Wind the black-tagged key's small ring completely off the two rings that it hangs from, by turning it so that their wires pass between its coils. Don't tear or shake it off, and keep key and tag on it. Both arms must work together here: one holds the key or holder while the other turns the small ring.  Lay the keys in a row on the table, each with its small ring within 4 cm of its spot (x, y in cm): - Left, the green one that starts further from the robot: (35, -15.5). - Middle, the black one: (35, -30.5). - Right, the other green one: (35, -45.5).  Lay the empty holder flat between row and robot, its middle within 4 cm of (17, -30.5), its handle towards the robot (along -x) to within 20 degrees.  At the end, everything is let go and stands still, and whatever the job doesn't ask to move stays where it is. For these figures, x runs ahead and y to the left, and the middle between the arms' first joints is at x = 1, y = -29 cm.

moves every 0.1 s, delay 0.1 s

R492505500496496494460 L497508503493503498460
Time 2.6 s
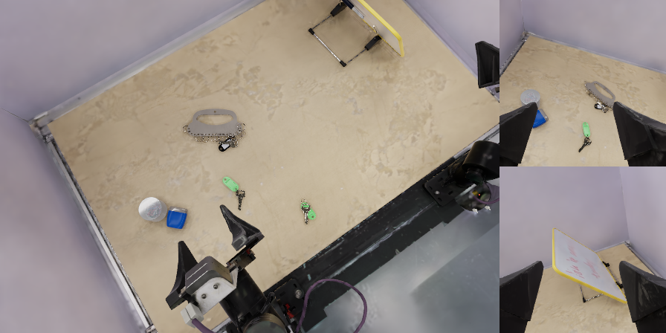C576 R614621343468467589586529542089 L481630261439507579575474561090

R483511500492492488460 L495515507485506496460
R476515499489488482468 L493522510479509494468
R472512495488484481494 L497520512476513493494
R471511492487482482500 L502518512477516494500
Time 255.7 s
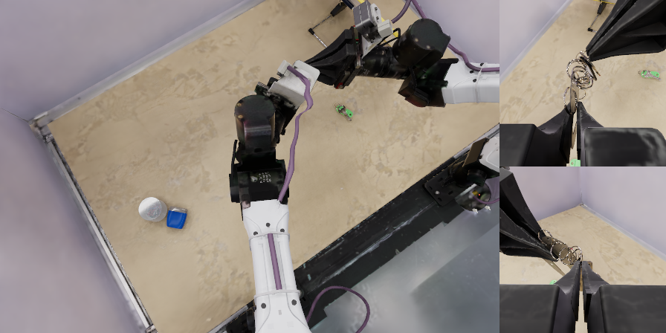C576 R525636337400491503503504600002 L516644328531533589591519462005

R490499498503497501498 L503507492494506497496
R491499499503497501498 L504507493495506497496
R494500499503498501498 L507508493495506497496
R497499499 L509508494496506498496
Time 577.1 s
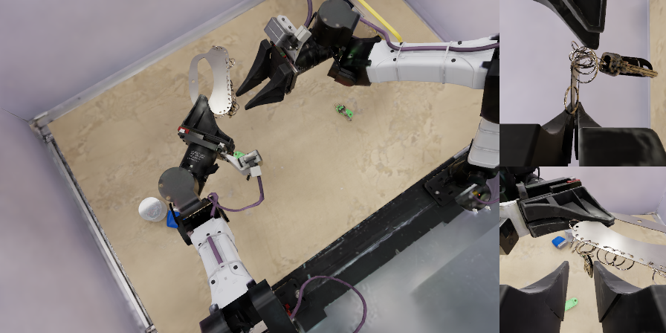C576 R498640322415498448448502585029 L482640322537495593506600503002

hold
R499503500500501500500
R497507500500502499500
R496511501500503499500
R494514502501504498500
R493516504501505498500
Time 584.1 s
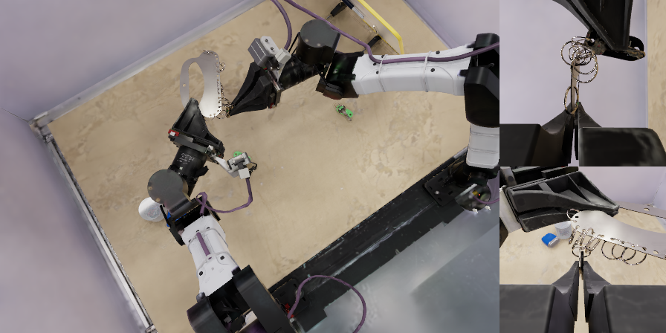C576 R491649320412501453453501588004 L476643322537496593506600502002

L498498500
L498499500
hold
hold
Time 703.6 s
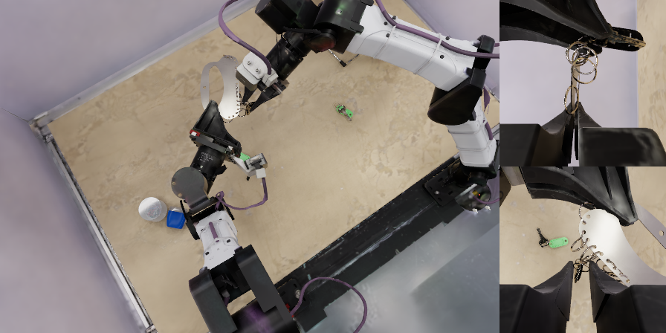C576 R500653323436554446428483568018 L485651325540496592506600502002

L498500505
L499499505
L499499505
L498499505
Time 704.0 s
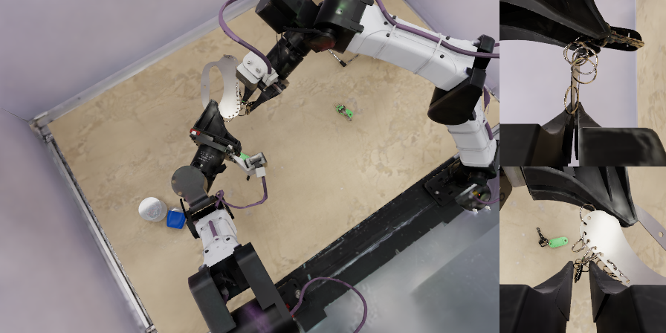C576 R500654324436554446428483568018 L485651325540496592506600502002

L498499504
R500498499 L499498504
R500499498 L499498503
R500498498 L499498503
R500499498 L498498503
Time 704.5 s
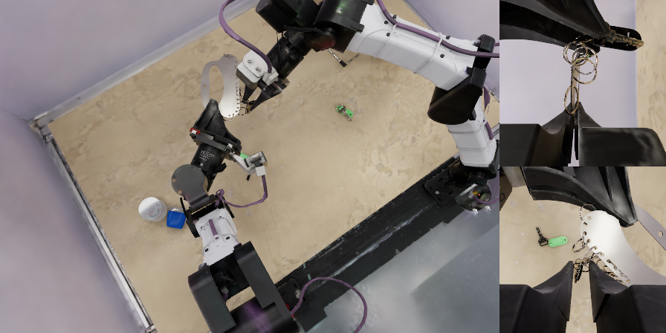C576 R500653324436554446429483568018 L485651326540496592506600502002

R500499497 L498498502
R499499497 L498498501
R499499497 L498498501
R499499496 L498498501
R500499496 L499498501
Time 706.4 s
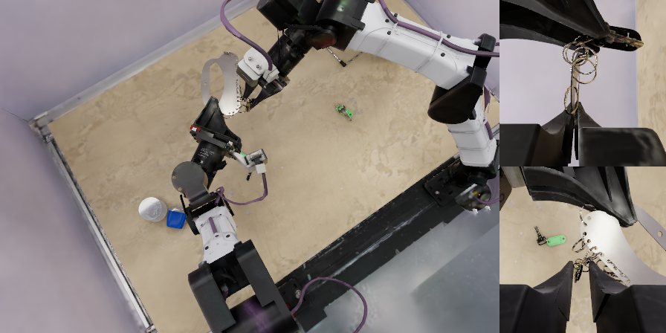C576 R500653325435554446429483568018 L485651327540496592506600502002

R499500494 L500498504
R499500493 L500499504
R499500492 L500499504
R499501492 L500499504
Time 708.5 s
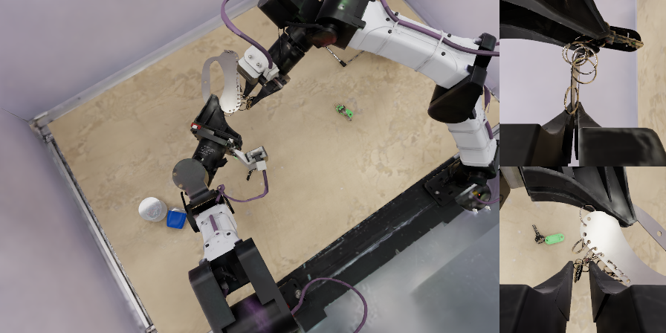C576 R500653326435554447430482569018 L486651328540496592507600501002

R499500490 L500500490496499501499
R499500490 L499501488494499501499
R498500491 L499502487493499502499
R498500492 L500502486493500502499
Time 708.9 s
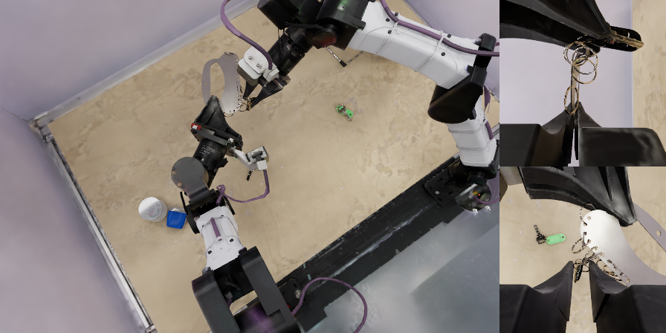C576 R500653326435555447429483569018 L486651327539500592508600497002

R498500493 L500501485493500502499
R499500496 L500502487492501502499
L501501489492501502499
L501501491491502502499
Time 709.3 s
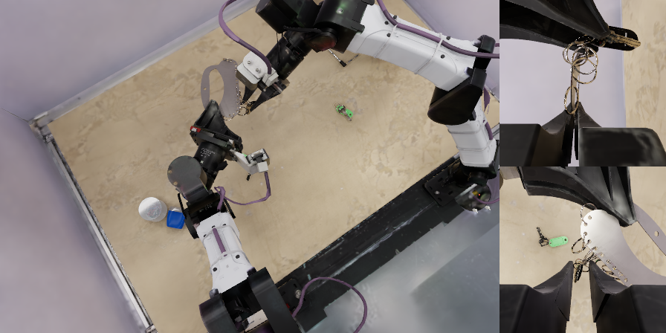C576 R500653323436555446428483568018 L485651325538507592508599489002

R499499503 L501500493491502502499
R499499503 L501500493491502502499
R499499503 L501500492491502502499
R499500503 L501501492491502502499
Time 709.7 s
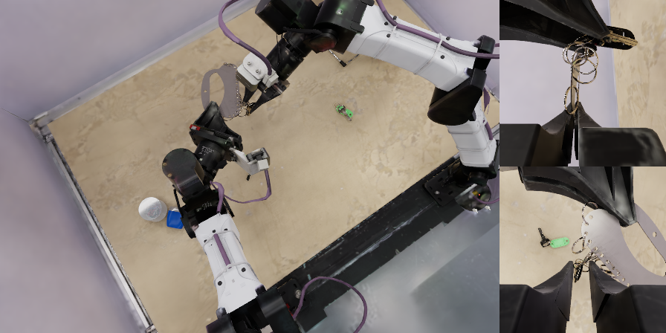C576 R500653323436554445428484567018 L485651324538516591507598480002

R499500504 L501501492491502502499
R499500504 L501501492491502501499
R499500504 L501501492491501501499
R499500504 L502501492491501501499
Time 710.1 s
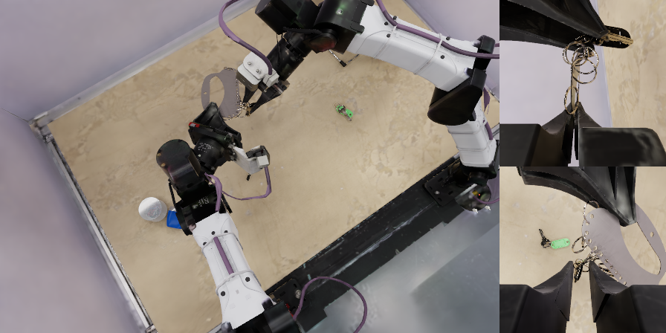C576 R500653323437554444428484567018 L485651324538525589507595471002

R499500504 L503499493492502502499
R493499510504502503490 L525495493495512498499
R491499512505503504490 L537493495497518496499
R491498512505503504490 L542492495498520495499
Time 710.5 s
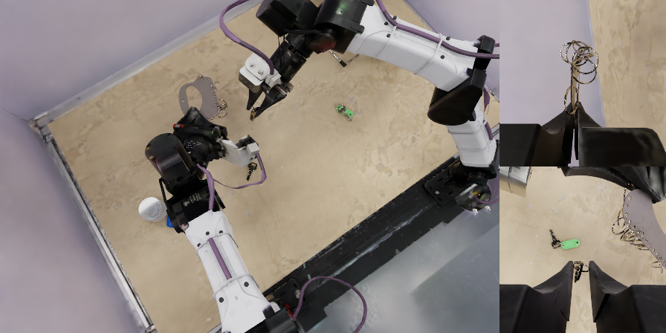C576 R502654320440554441426490566018 L474654323521537591508592461002

R491499511505502504490 L543489497499521494499
R493499509505502503490 L544488498501521494499
R495500507504502502490 L545488499502521493499
R496501505503501501490 L545490499503521493499
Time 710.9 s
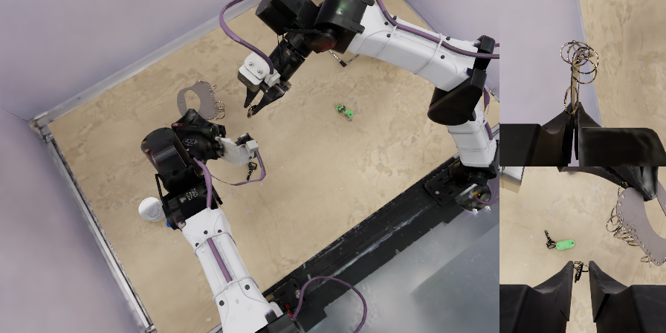C576 R501653322438553443427486567018 L473654322519545587507588453002

R498501503 L545490500504521492499
R499501501 L545488501505521492499
R500504500 L545487502506521492499
R501506499 L543486502507520492499
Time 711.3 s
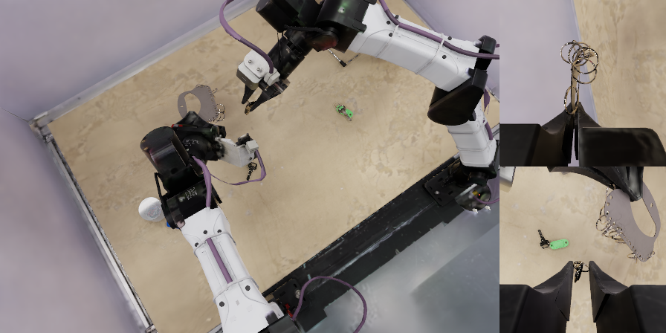C576 R500651323436553445428482567018 L474655321520547586507587450002

R501507499 L540485502507519492499
R501507499 L535485501507517492499
R501507499 L529487499506515493499
R502505499 L525490499505513493499
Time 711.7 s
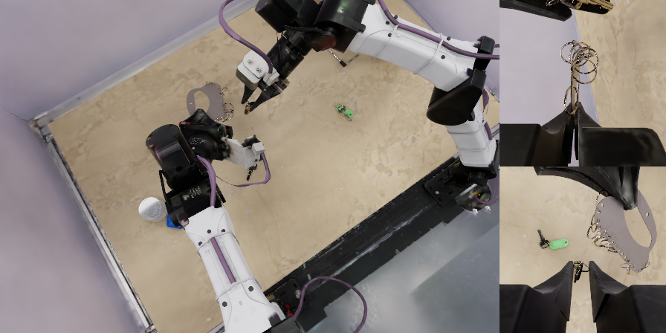C576 R500652323436554445428483567018 L478654322526546585505587452002

R502502499 L521493499504511494499
L518497499503510494499
L514498499502508495499
L511499499501506496499
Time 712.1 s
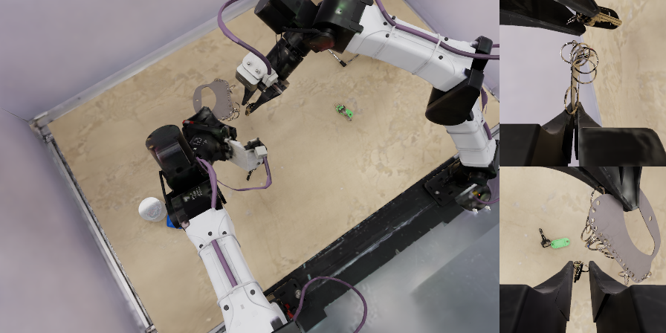C576 R500653323437554445428484567018 L481652322531543585504589454002

L507500499501504497499
L503502500
L501502500
L499503500
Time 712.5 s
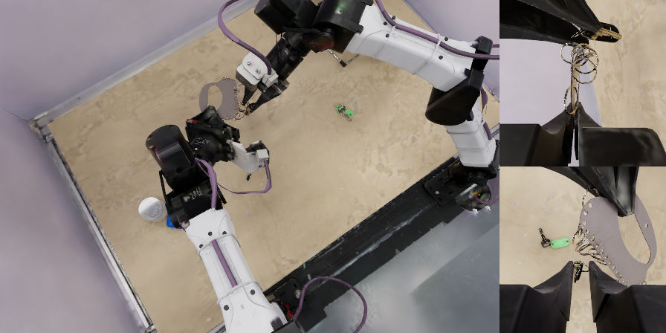C576 R500653323437554445427484567018 L484650322538540584505589455002

L498503500
L498503500
L498503500
L498502501
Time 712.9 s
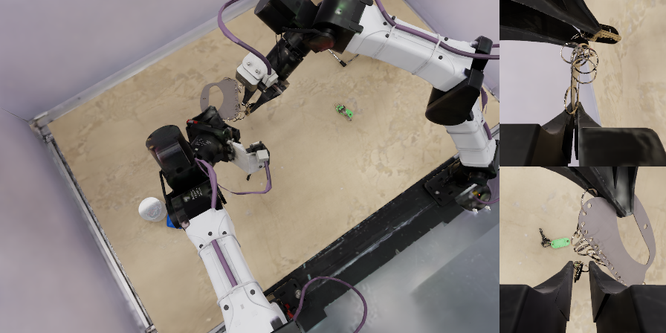C576 R500653323437554445427484567018 L485651321538540583505589455002

L498502501
R500498500 L499501501
R500498500 L499502501
R500497500 L499502500
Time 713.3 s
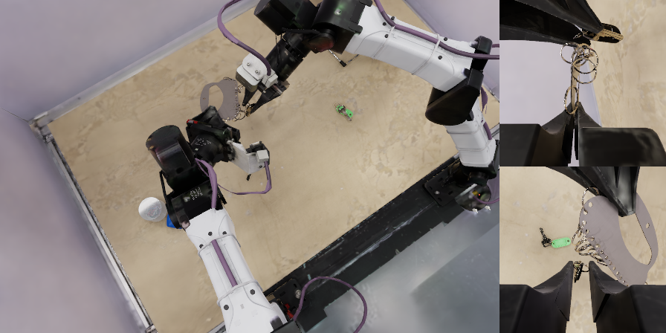C576 R500654323437555444427485567018 L485651321538539584505590456002

R500497500 L498502500
R500497500 L498502500
R500497500 L499502500
R509497505500501500490 L494499493499499500499
R518497510 L488497486498498499499
R526500512501505496490 L486495479496496495499
R527495514504509495490 L487493474493494490499
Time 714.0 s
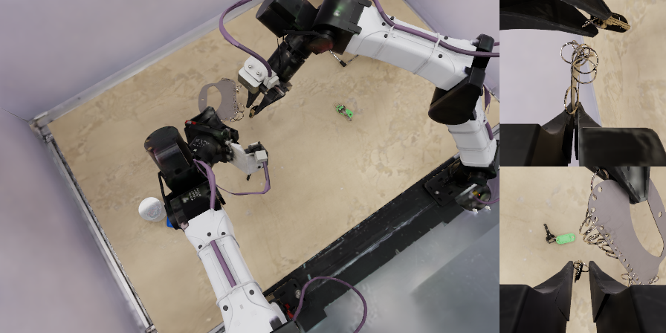C576 R502656323439556444427488567018 L484651321538539584505589456002

R526493510506512493490 L494489473492493486499
R524497509508514490490 L499487473491492482499
R525505508508517486490 L500487473489490479499
R525513509508520483490 L500487474488488477499
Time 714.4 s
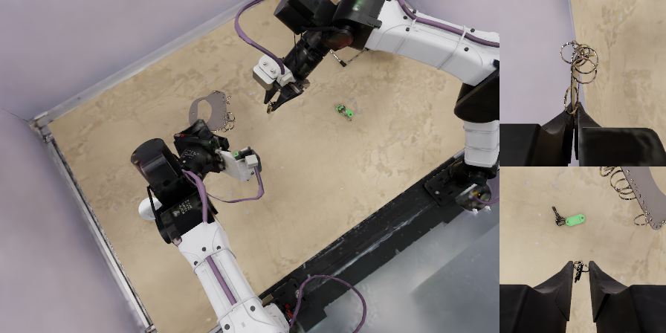C576 R513657326440563451432493573018 L479651314533543584518584450002

R527518507507522480490 L500486474487487475499
R527517505508522480490 L501486474487486474499
R527515503508523480490 L500487473486485474499
R530515503508523480490 L501488472486485474499
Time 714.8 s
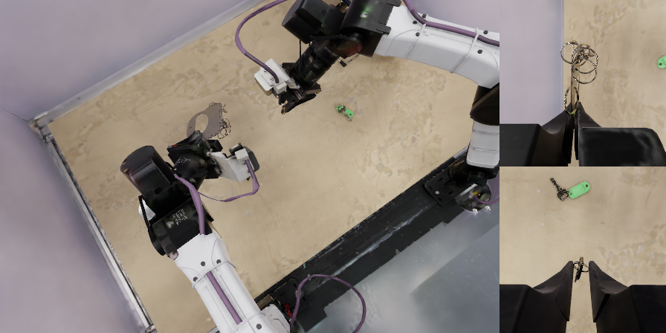C576 R521663327446577464445500583018 L477649308531546583540573444002

R532515503508523479490 L501488472485485474499
R533515504508524478490 L501489471485485474499
R534516504508524478490 L502489471485485474499
R535517503508524477490 L503491471485485473499
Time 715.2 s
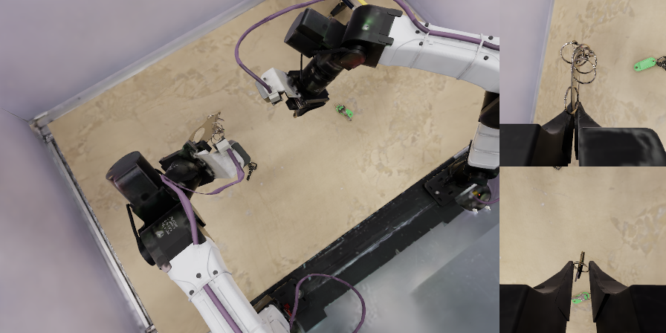C576 R528668328455586476459504591018 L476648302529550582559558443002

R536518502508523478490 L504491471485485473499
R534517502508522479490 L504491471485485473499
R531522502508520480490 L505492472485485472499
R527525502508518482490 L506495472485485471499
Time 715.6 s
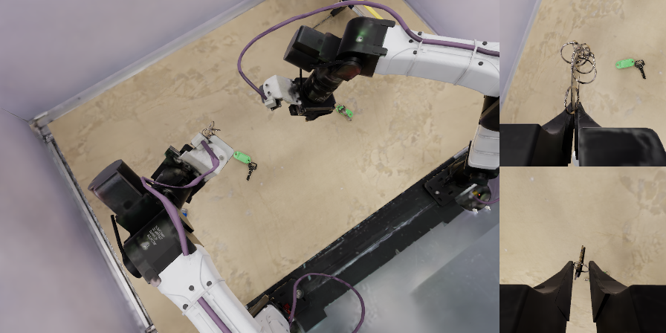C576 R537674328472595489480505598018 L474645294527555579579535449002

R520529502507515485490 L509498474485485471499
R514534501506512487490 L512498475485485470499
R504536502505509491490 L516497479486485471499
R495540502504507493490 L517497481487484471499
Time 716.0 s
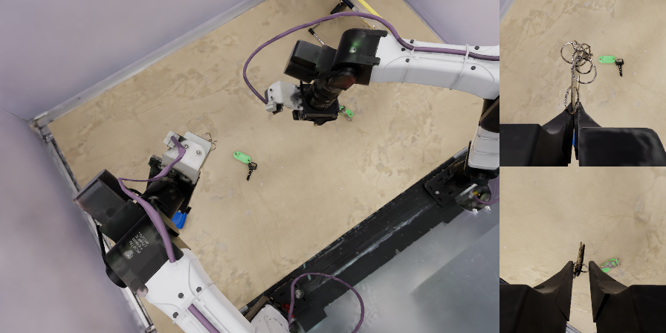C576 R543680327483598495492504600018 L473645288527559576591511459002

R488540502504505495490 L520499484487483471499
R484537502504504497490 L521500485487482472499
R482532502504503498490 L522500487487481472499
R480527502504502499490 L524501487487480473499
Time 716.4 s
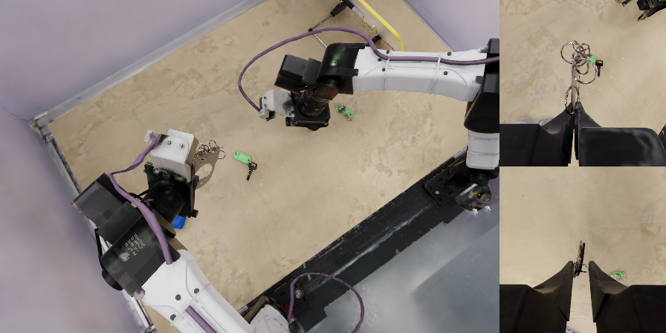C576 R541690327487599495495504600018 L476646285529561574596487473002

R479524502504502499490 L526503486486480473499
R476520503504502500490 L526503486486480474499
R479522502504502499490 L525503488486481475499
R485525501504502497490 L524504488486481475499
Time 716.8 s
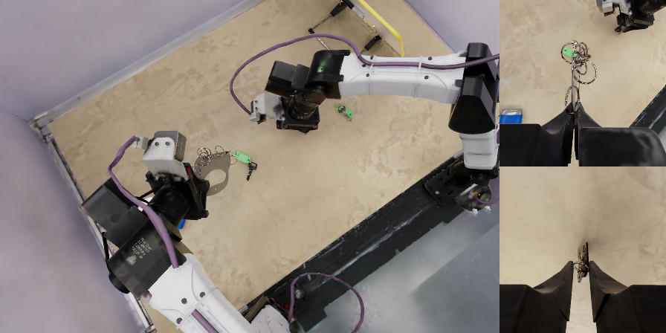C576 R535694327485599496495503600018 L481647282529562572593464493002

R492522500503502497490 L524504488486480475499
R498519499503502496490 L524503488486480476499
R499517501503502496490 L524502489487480476499
R500517501503502496490 L523502490487481477499
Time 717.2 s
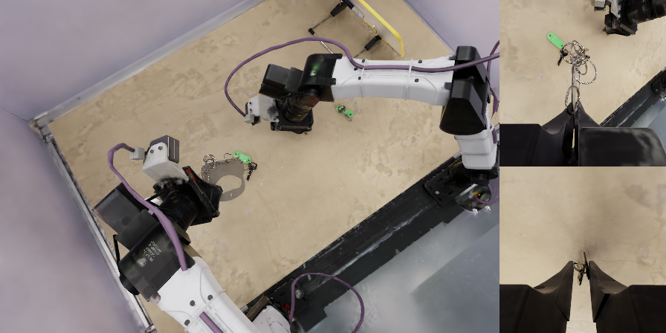C576 R533695327485599496495503600018 L487650280530565570583446515002

R499517501503502496490 L522502490487480477499
R500517501503502496490 L521503491487481477499
R500516501502502496490 L521502491487480477499
R502515502502502497490 L521502492487480477499
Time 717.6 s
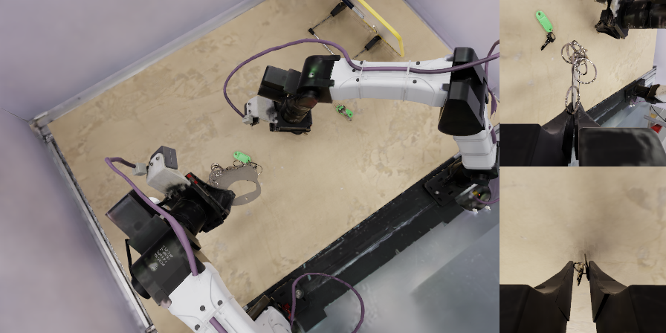C576 R532696327485599497495502600018 L492651278531566568568435532002

R504513503502502496490 L521502492487480477499
R505512504502502496490 L521502492488481477499
R505512504502501496490 L520502492488481477499
R507509504501501496490 L520502493488481478499
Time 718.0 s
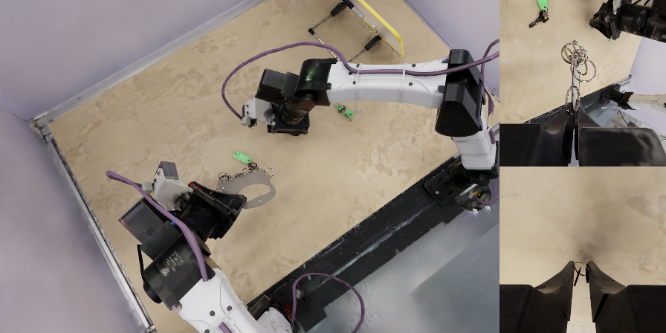C576 R530697326484599498496502600016 L498653275533568566544427553002

R508508504501501496490 L519501494488482479499
R508508504501500496490 L517501494489484481499
R508508503501500496490 L514501495490485483499
R508508503501500496490 L510500496493489487499
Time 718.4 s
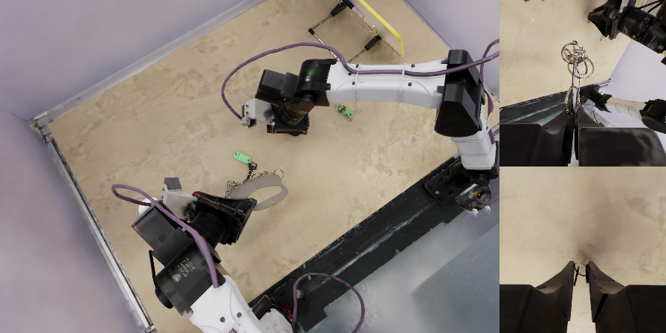C576 R530698326484599498496502600016 L502655274535568565524427564002

R508508503501500496490 L510500496494491489499
R508508503501500496490 L510499496494491489499
R508508503501500496490 L512500495493491488499
R508508503501500496490 L513500495493491488499
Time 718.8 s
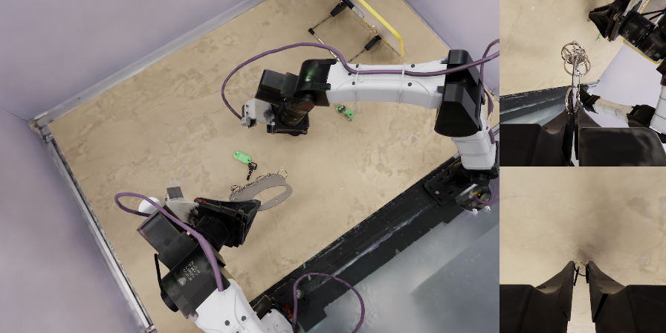C576 R530698326484599498496502600016 L504655273536568564510429570002

R508508503501500496490 L510499496495493490499
R508508503501500496490 L507499497496495493499
R508508503501500496490 L505498498498497495499
R508508503501500496490 L504498498498498497499
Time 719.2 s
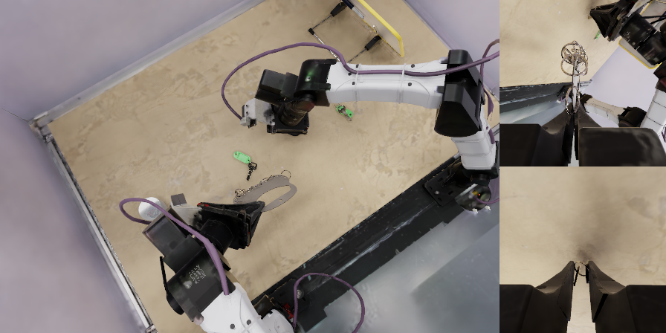C576 R530698326484599498496502600016 L506656272536568564499432573002

R508508503501500496490 L504499498499499497499
R508508503501500496490 L504498497
R508508503501500496490 L504499497
R508508503501500496490 L504499498
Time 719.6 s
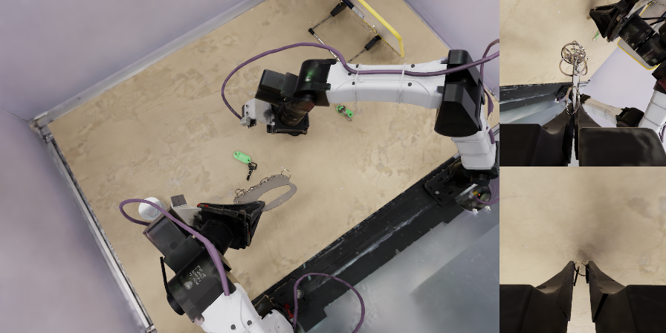C576 R530698326484599498496502600016 L506656272536568564498432574002

R508508503501500496490 L504499498
R508508503501500496490 L503500498
R508508503501500496490 L503500498
R508508503501500496490 L503500499
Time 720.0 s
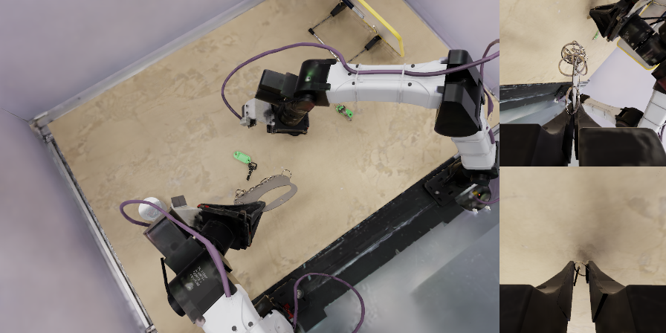C576 R530698326484599498496502600016 L506656272536568564497433574002

R508508503501500496490 L502499499
R508508503501500496490
R508508503501500496490
R508508502501500496490
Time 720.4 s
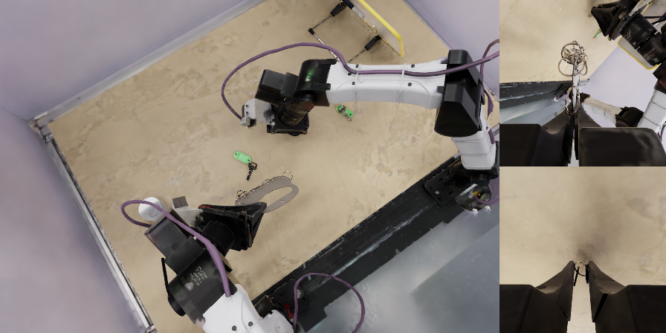C576 R530698326484599498496502600016 L507656272537568563496433574002

R508508502501500496490
R508508503501500496490
R508508503501500496490
R508508503501500496490
R508508503501500496490
R508507503501500496490
R508508503501500496490
R505508503501500496490
R501509503501500496490
R499509503501500496490
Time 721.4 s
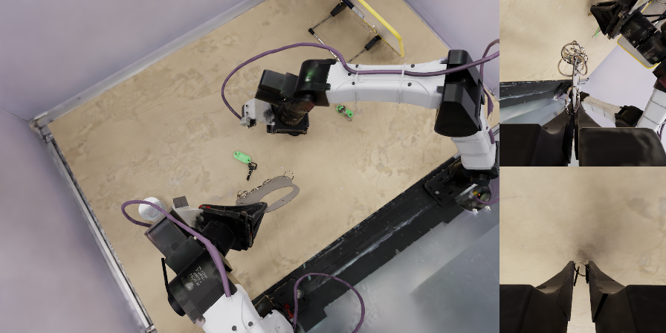C576 R530698326484599498497502600016 L507656272538568563496433574002

R498508503501500496490
R501506503501500497514
R503503503501500497507
R504500503501500498505
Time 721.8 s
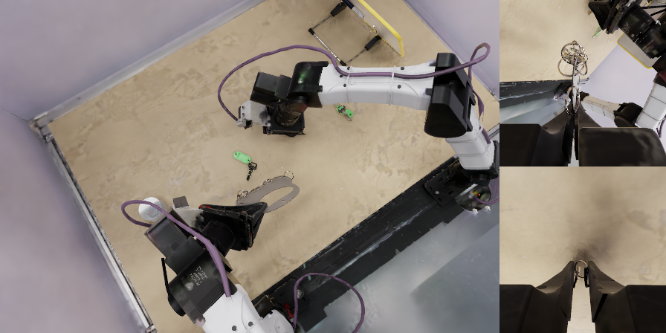C576 R529701327487599498497502600020 L507656272538568563496433574002

R502495502
R502495501
R502495501
R502495501
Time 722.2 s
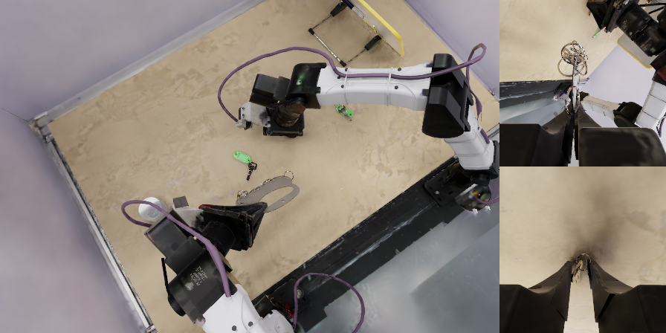C576 R529702327487599499497501600022 L507656272538568563496433574002

R502495500500500500512
R501495500500499500512
R501495500500499500509
R500495500
